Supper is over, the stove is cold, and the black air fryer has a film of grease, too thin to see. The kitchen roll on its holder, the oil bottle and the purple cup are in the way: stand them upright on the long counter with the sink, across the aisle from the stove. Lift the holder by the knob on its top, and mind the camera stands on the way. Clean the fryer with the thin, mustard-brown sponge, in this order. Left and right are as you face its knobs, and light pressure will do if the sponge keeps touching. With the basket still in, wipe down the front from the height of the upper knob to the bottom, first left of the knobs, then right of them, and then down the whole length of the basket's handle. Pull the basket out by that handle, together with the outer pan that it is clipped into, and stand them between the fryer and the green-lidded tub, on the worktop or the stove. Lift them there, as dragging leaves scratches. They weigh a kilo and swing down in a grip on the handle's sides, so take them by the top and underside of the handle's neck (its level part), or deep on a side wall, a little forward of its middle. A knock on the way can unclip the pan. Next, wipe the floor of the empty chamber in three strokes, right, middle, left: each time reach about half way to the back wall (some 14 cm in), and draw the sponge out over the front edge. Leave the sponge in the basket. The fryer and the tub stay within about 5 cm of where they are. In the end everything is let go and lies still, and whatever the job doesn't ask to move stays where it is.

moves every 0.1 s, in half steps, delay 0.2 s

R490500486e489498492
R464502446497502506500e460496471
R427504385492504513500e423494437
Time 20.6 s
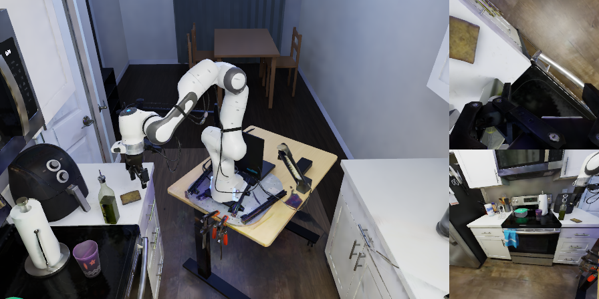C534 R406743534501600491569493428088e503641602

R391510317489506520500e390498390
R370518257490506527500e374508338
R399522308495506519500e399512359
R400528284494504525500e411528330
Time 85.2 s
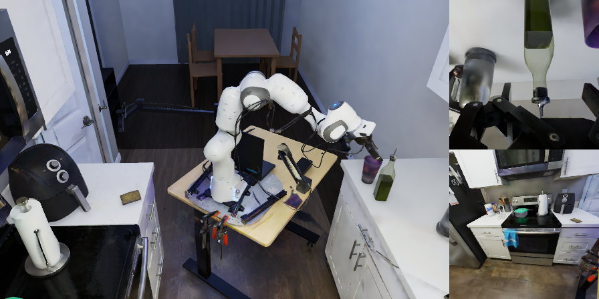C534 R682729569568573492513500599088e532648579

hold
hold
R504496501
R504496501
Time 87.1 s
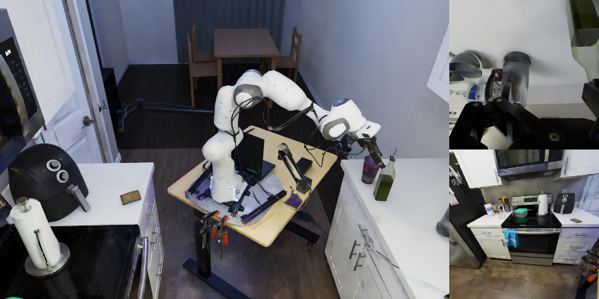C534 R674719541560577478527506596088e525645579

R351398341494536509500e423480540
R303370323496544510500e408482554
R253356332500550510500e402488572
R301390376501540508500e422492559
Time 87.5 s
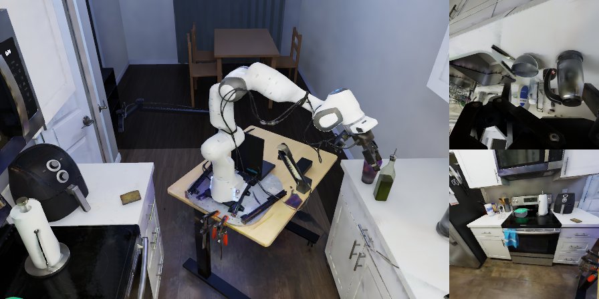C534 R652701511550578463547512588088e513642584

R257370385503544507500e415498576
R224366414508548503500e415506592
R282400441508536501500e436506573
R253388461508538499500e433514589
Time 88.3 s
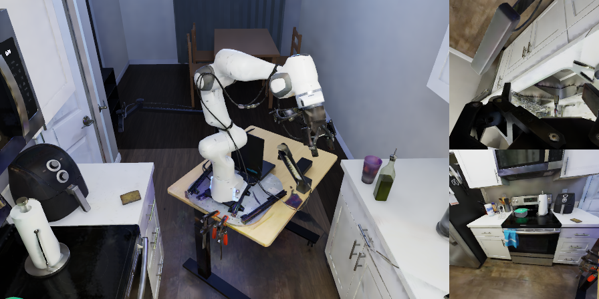C534 R581665483525584452579511560088e491642605

R292432562514528490500e473536593
R311436569510524487500e478538590
R350450565508520489500e486534575
R402470545503514492500e492524551
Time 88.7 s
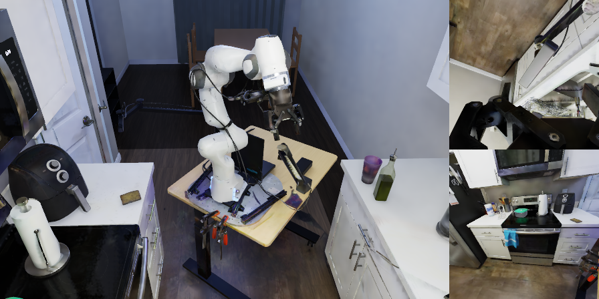C534 R555655489521586454586506550088e486646616

R448488520503508494500e498512526
R476500498501506496500
R488508486
R489508482
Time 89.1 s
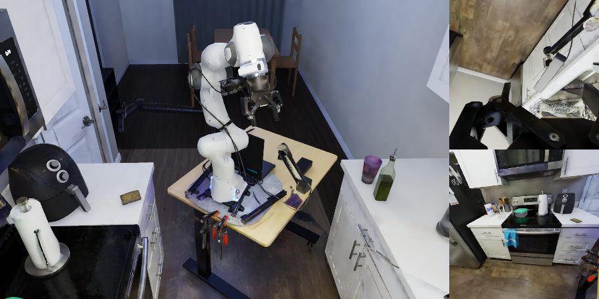C534 R537647500521587455590501544088e484651627

R489508482
R489508482
R490506484
R494504487
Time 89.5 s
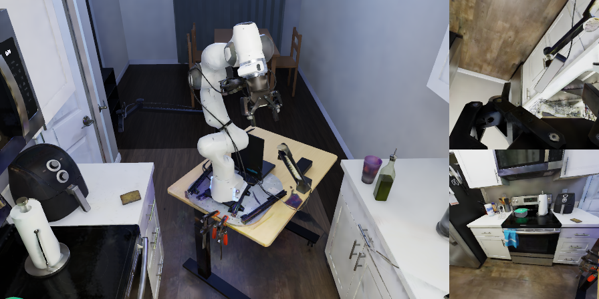C534 R536648500521587455590501544088e484651627

R500500490
R501498494
R503498496
hold
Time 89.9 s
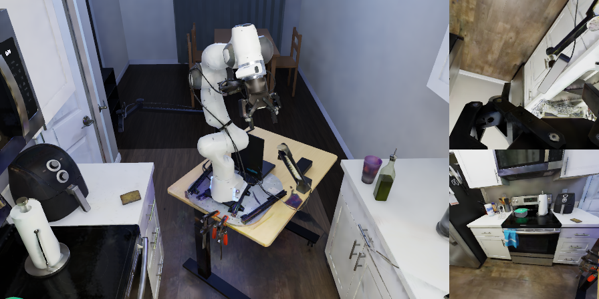C534 R535649498521587455591500542088e485651627

hold
hold
R493500493500504500500e501498494
R473502465502514498500e509490483
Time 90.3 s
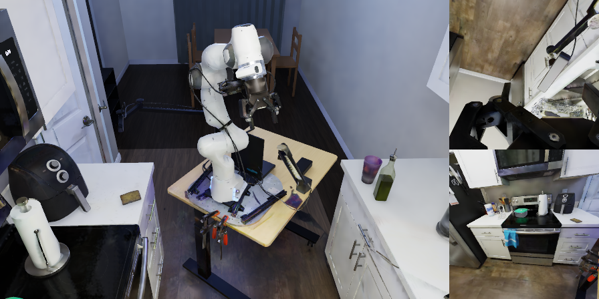C534 R535648497521586454591500542088e485650626

R437508423503532496500e518480464
R390516375505552495500e528468440
R340526331505574495500e536458413
R288536303505590497500e540452385
R338524349504570501500e532462402
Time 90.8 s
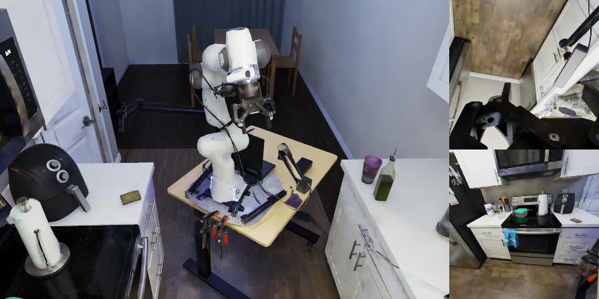C534 R525650488518586452596496528088e487649623

R304532346504578503500e530464385
R255542346501594504500e527468369
R300528381499576506500e519478394
R245548381499586508500e514482371
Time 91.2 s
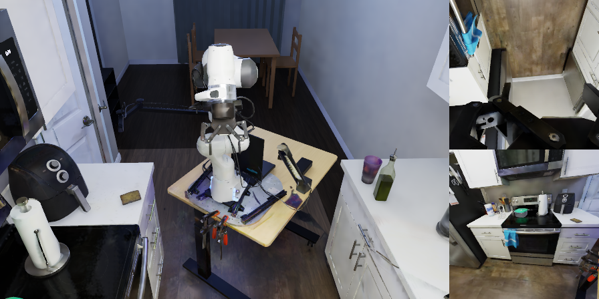C534 R496657464502586450599492490088e491644610

R195562393496598512500e505490353
R255544421496578512500e501494381
R211560434495586517500e490504361
R178568459494594523500e477514349
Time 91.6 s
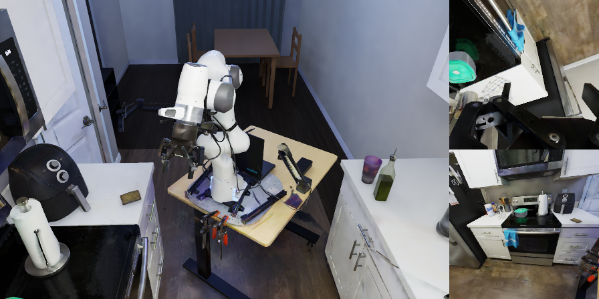C534 R457667449479586453586493449088e493641595

R249548473495574521500e481514380
R217560494494576525500e468526369
R201564520493580531500e456538366
R270542518496562528500e464532395
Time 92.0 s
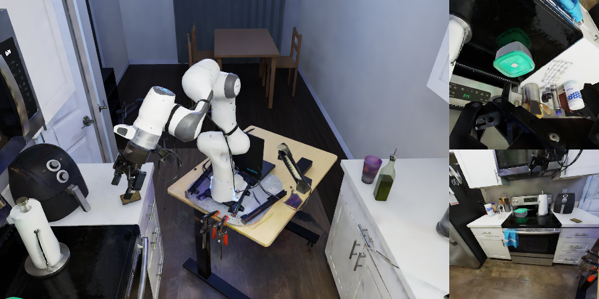C534 R413679445456582464558496419088e490642578

R253548540497562532500e453544389
R255548554496560536500e444552392
R243550577498560540500e436560395
R256552585500554540500e433566400
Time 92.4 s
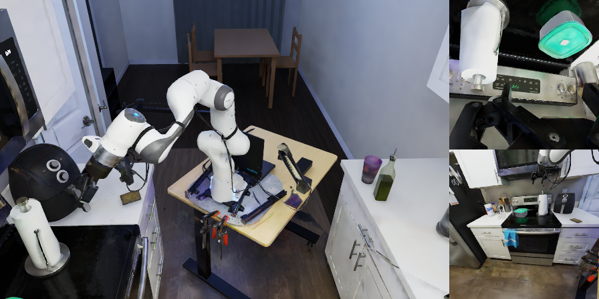C534 R375689453438576480528498404088e484646564

R296544575502544539500e437564413
R348528551503534533500e448556431
R404508521502522527500e463544450
R450490496501512518500e481528467
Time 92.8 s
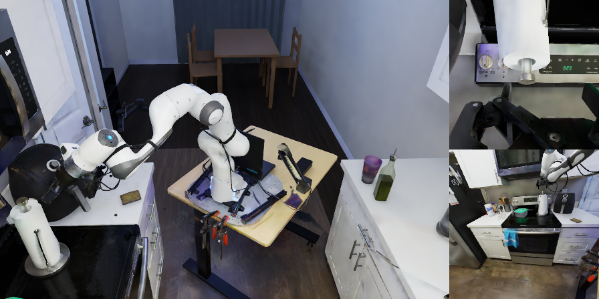C534 R339700470424565499502500400088e475653553

R478480482502504514500
R494476477502502511500
R497476479502500511500
R499480482503500509500
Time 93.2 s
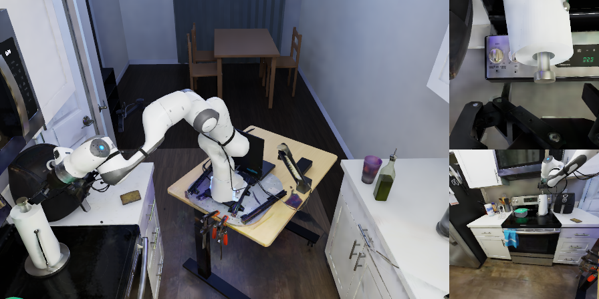C534 R331703474421561504495499400088e471657549

R499484484503500509500
R501488484503502507500
R502494486
R503498492
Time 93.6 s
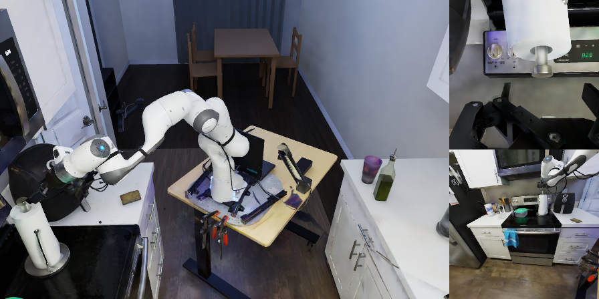C534 R330701473419559504495500400088e471657548

hold
R501498506
R501498508
R501498506
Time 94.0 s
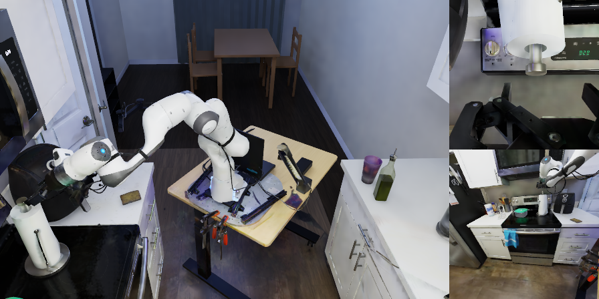C534 R330700470418557504495500400088e471658547

R501500504
hold
hold
hold
